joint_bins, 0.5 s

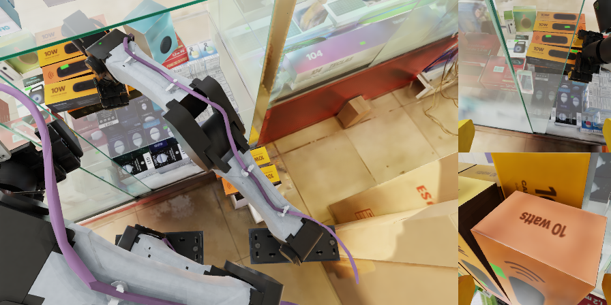R joints 46 147 136 -45 -5 117, 423 303 564, 32 46 -83, -86 -24 -46, 92. L joints 68 39 65 -65 32 25, 146 290 797, 73 41 -54, 48 -88 -2, 93. Camera -1 -1 1137, 35 -2 -94, -4 -100 1

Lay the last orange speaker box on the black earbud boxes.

126 136 137 116 121 126 255 128 128 128 128 128 128 255
